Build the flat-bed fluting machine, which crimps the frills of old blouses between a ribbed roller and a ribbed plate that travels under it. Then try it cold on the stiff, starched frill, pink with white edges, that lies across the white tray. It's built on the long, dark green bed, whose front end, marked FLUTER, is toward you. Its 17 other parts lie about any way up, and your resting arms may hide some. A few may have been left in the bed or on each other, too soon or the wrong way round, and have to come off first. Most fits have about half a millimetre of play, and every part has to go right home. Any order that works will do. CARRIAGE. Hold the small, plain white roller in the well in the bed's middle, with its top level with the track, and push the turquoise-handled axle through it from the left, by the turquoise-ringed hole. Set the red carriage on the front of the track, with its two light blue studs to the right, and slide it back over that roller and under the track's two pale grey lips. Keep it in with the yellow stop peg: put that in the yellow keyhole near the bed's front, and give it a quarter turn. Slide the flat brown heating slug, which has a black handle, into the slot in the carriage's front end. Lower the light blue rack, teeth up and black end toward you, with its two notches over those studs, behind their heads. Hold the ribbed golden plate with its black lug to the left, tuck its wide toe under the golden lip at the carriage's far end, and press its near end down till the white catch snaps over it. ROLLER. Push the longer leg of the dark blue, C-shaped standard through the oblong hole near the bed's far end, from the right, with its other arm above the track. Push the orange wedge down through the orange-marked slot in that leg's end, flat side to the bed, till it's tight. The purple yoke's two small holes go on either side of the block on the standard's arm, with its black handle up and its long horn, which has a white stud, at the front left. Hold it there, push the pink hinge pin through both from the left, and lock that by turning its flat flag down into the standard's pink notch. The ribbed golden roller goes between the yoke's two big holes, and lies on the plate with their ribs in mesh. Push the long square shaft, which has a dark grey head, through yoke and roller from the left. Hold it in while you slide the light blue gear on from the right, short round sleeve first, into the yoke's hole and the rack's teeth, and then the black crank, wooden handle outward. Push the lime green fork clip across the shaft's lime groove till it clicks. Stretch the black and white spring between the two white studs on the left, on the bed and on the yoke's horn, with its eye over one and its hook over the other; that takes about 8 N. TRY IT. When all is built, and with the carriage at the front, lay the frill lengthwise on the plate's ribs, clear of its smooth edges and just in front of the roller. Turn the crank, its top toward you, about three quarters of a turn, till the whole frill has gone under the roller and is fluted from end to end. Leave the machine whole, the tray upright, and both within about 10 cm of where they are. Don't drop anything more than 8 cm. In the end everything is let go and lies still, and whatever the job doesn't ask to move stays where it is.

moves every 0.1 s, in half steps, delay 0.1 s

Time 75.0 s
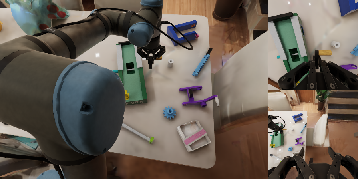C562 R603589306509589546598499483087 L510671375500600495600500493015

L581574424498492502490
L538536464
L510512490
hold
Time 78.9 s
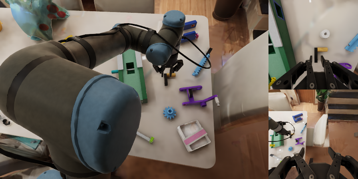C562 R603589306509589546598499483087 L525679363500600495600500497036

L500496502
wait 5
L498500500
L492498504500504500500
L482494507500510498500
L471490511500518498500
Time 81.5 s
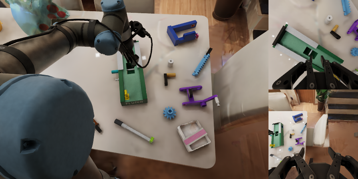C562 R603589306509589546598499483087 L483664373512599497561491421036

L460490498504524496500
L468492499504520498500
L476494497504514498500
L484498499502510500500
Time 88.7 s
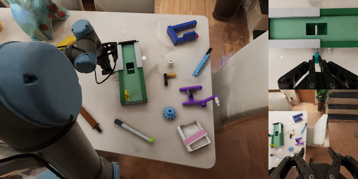C562 R603589306509589546598499483087 L453683376516599501509500400017

L480500499
L476500497
L476500497
L476500497
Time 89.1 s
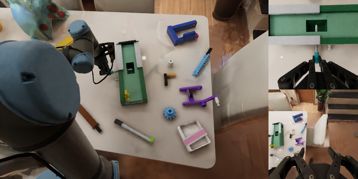C562 R603589306509589546598499483087 L450683375516599501508500400017

L480498499
L480498499
L484498499
L486498497
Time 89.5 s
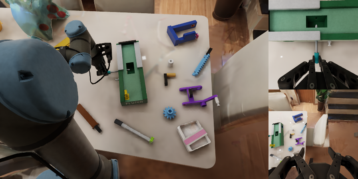C562 R603589306509589546598499483087 L447683375516599501509500400017

L486500497
L488500497
L492500500
L492498500
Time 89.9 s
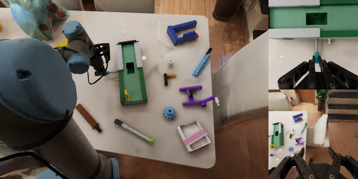C562 R603589306509589546598499483087 L445683375516599501509500400017

L492498500
L490498500
L494498500
L494498498
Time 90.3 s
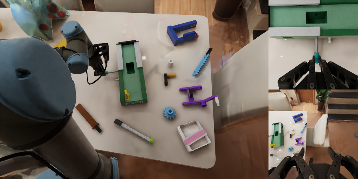C562 R603589306509589546598499483087 L444683375516599501509500400017

L494498498
L492498498
L494500500
L494500500
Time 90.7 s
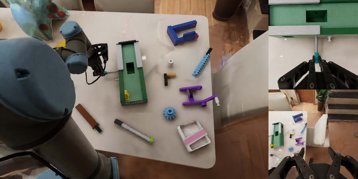C562 R603589306509589546598499483087 L443683375516599501509500400017

L494500500
L494500500
L494500500
L494498500
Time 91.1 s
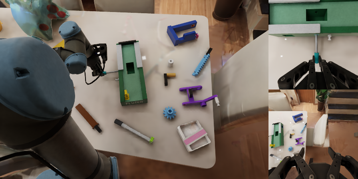C562 R603589306509589546598499483087 L441683375516599501509500400017

L496498498
L498498498
hold
hold
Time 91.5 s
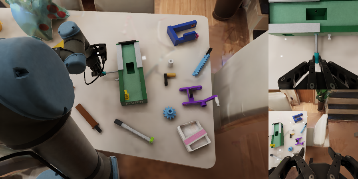C562 R603589306509589546598499483087 L441683375516599501509500400017

hold
R500504510
R494514538500506498500
R489532578498512494500
R477552619498518490500
R461574650499520488500
R442594674503524486500
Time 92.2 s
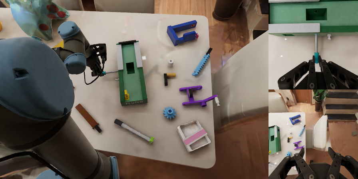C562 R600595321516588544597495475087 L441683374515599501509500400017

R420616685507526484500
R398634684511528480500
R376652675517528481500
R359666656523526481500
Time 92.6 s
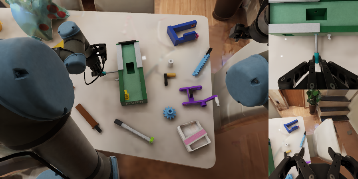C562 R585616354532584544590487459087 L441683374515599501509500400017

R346674633529524481500
R341678603533520481500
R342676575535516486500
R352666547537512488500
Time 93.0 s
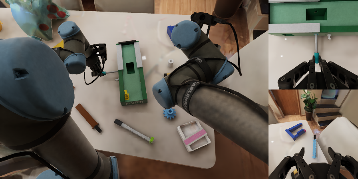C562 R558646377548570553582486444087 L441683374515599501509500400017

R367652522536508492500
R388630505534506494500
R410606494530502497500
R434580489522502497500
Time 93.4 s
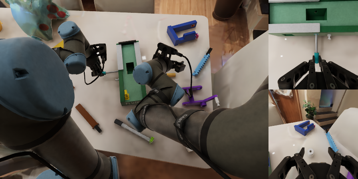C562 R535672381554555564578495438087 L441683374515599501509500400017

R460548492514500499500
R484522495
R496506500
hold
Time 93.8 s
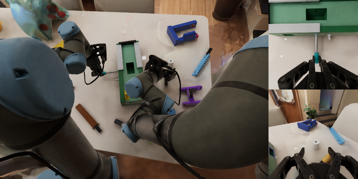C562 R528680380555549568578500437087 L441683374516599501509500400017

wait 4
R500500500496498498500
R502500502492494494500
R502500504486492489500
R502496508485490487500
R502496508481486487500
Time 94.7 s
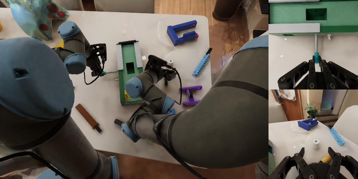C562 R528681380555550567580493440087 L441683374516599501509500400017

R504496508477482485500
R504496508473480483500
R506496508471480479500
R506496510469476479500
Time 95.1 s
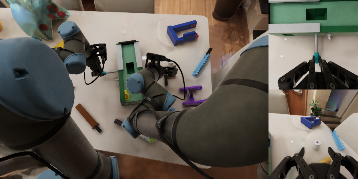C562 R529681381553554565584476452087 L441683374516599501509500400017

R506494510467474477500
R506494510465470476500
R504492510465468476500
R505492512465466476500
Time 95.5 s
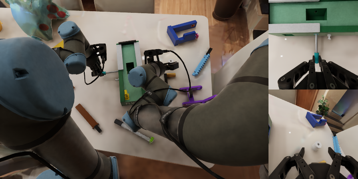C562 R530681383551560562585455474087 L441683374516599501509500400017

R503490512463466476500
R506490510463464476500
R504490510463462478500
R506490508465460478500
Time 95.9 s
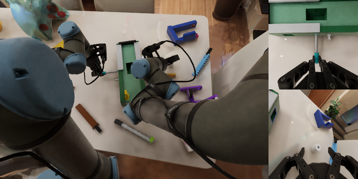C562 R531681384548566558581441500087 L441683374516599501509500400017

R504488510465458478500
R506488508465458478500
R504486508467458480500
R504486506469460483500
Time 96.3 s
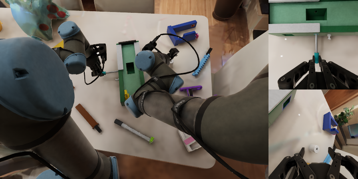C562 R532680386543572554567435534087 L441683374516599501509500400017

R504484506471460485500
R504484506473462485500
R504484506475462487500
R502486506479464487500
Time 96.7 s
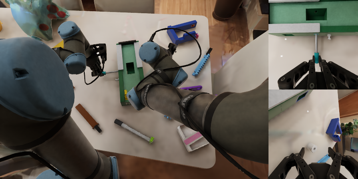C562 R532678387537579549546438564087 L441683374516599501509500400017

R502486504480468489500
R502486504482470491500
R502486504484474493500
R502488504488478493500
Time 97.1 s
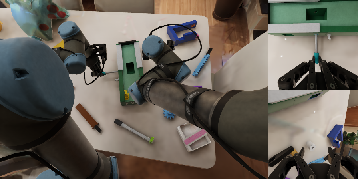C562 R533676387533582546527445579087 L441683374516599501509500400017

R502488502490482494500
R502490502492486496500
R502492502496492500500
R500494502
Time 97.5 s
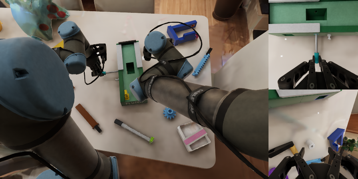C562 R533675387531584544516449585087 L441683374516599501509500400017

R500494502
R500496502
R500496502
R500496500
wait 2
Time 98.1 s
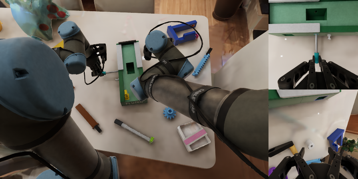C562 R533674388530584545516449585087 L441683374516599501509500400017

R500502498496496496500
R502506490488486489500
R505510482479474479500
R507516472471462473500
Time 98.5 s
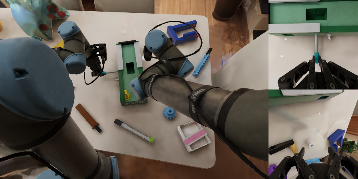C562 R533674387531585543513451586087 L441683374516599501509500400017

R507514468465456468500
R510516464461452468500
R510510466463456470500
R509508472469462477500
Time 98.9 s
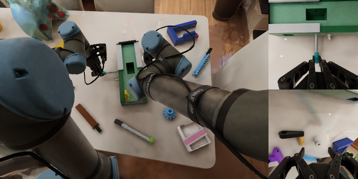C562 R535677382537586534482470594087 L441683374516599501509500400017

R505504482481476485500
R500500492492488494500
hold
hold
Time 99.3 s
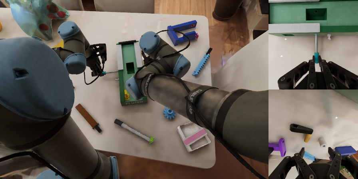C562 R536678378541587529463487592087 L441683374516599501509500400017

hold
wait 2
R500500502504504500500
R500500502508510502500
R498498504512516503500
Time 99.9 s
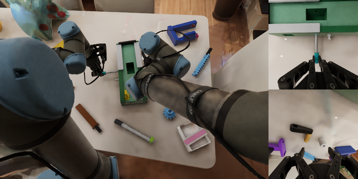C562 R536678378541586530464486592087 L441683374516599501509500400017

R498498502516520505500
R496496504520524507500
R496498504524528509500
R494494506528530511500
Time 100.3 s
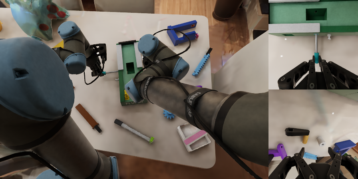C562 R536678378542584533477475594087 L441683374516599501509500400017

R494494506530534511500
R494492506531536513500
R494492506533538516500
R494492504537540518500
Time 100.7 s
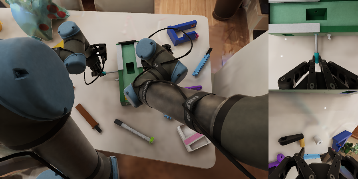C562 R535676379544581539499457590087 L441683374516599501509500400017

R494490504539542520500
R494488504541542522500
R494488504541542524500
R494486502541540524500
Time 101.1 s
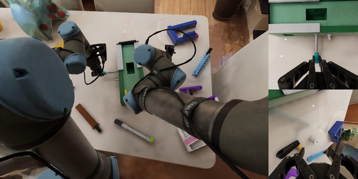C562 R533675380545576547527438573087 L441683374516599501509500400017

R494486502541540526500
R494486500539540526500
R494486500539540528500
R494486500539536528500
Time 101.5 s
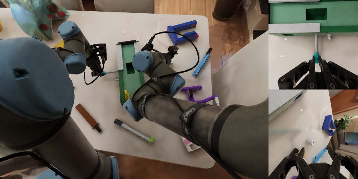C562 R532672380546570554553429546087 L441683374516599501509500400017

R494486500539534528500
R494486498537532526500
R496486498533530525500
R496486498531528523500
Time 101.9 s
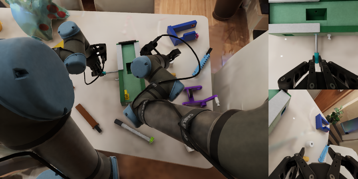C562 R531670380547564560572432516087 L441683374516599501509500400017

R496488498527524523500
R496490498525522519500
R498492498521516517500
R498492498517514515500
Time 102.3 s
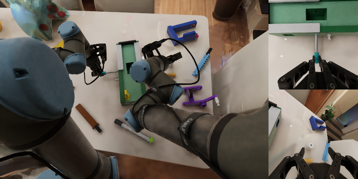C562 R531668380548561563581441496087 L441683374516599501509500400017

R500496498512510511500
R500498498506506506500
hold
hold
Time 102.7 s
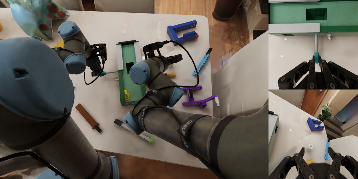C562 R531666380548559565584448485087 L441683374516599501509500400017

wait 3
R498502502504502502500
R496512502512510509500
R494526504521518519500
R494540502529526527500
R494546502537528534500
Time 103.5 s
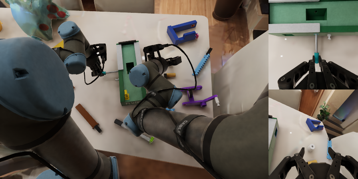C562 R530669380548557567586456475087 L441683374516599501509500400017

R496548500540530536500
R496548498540530536500
R498544496535526534500
R500536496529522529500
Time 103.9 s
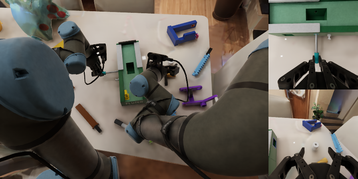C562 R529676380549551571587481454087 L441683374516599501509500400017

R502524496519514519500
R502512498510506508500
R500506498
hold
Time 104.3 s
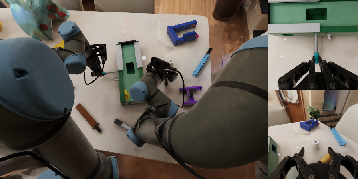C562 R529680379549548573583500444087 L441683374516599501509500400017

hold
hold
hold
hold
hold
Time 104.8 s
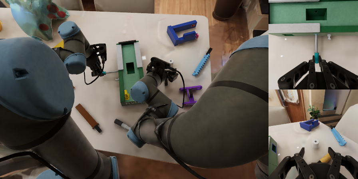C562 R529681379549548573583500444087 L441683374516599501509500400017

hold
hold
R506506510500500500460
R511510519500500500460
R513512521500500500461
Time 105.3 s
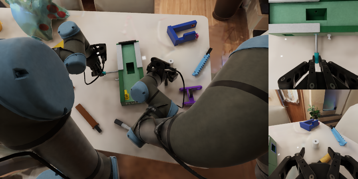C562 R529681380549548573583500444077 L441683374516599501509500400017

R513512521500500500477
R513512521500500500494
R511508517
R509508514
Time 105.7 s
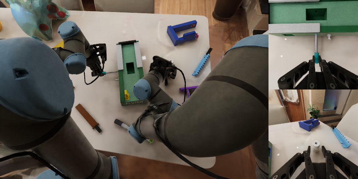C562 R532684384549548573583500444046 L441683374516599501509500400017

R509508514
R511510519
R508504510
R502502504
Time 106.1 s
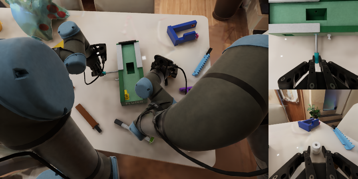C562 R533685386549548573583500444046 L441683374516599501509500400017

R500498500500500500460
R500498500500500500460
R500498500500500500460
R500498502500500500470
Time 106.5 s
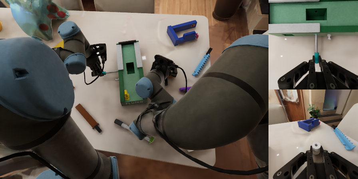C562 R534686386549548573583500444030 L441683374516599501509500400017

R500498502500500500470
R500498502500500500470
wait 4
R500488500
R500476500
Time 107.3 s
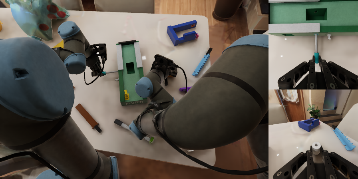C562 R533685386549548573583500444030 L441683374516599501509500400017

R500466500
R500468498
R500468498
R500470498
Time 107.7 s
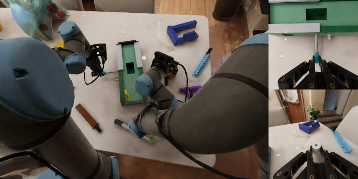C562 R533680386549548573583500444030 L441683374516599501509500400017

R500480500
R500492498
hold
hold
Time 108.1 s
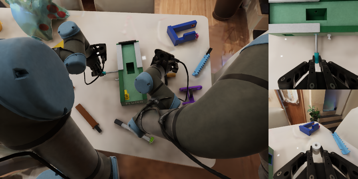C562 R533676386549548573583500444030 L441683374516599501509500400017

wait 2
R496504502498500504490
R486508509495502512490
R469514519489506526490
R455514524482510537490
R443512523476514547490
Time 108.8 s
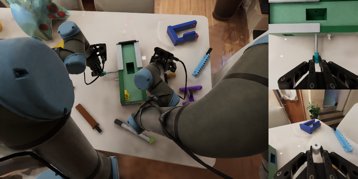C562 R530678388546556569582505442030 L441683374516599501509500400017

R433502517472520553490
R428490509469526559490
R426472497465530561490
R431454485463534560490
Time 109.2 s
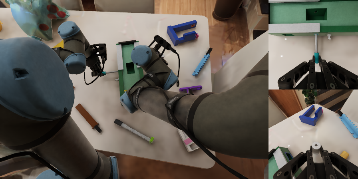C562 R518678391531580552569519430030 L441683374516599501509500400017

R433436475461536556490
R439422467462538552490
R448416464464536544490
R458418464468532537490
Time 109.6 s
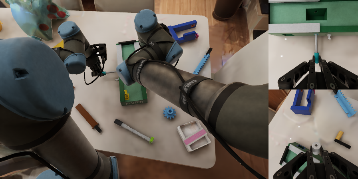C562 R507669387511595529548521415030 L441683374516599501509500400017

R469432469475524527490
R481456481485514517490
R492478492494508508490
R498494500
